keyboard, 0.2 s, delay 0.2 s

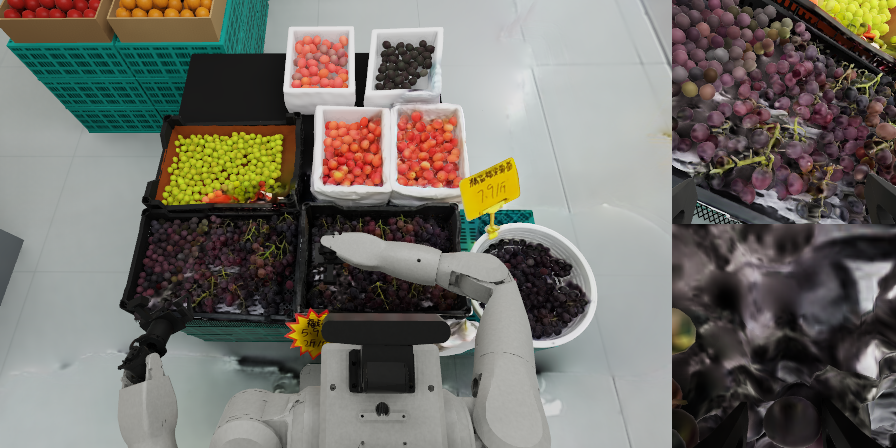R -38 1277 434, 0 99 12, -100 0 3, 37. L -471 1080 235, 0 60 80, 87 -40 29, 89. Camera 1325, -2 91 40, 100 2 0

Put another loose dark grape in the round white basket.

R> x5
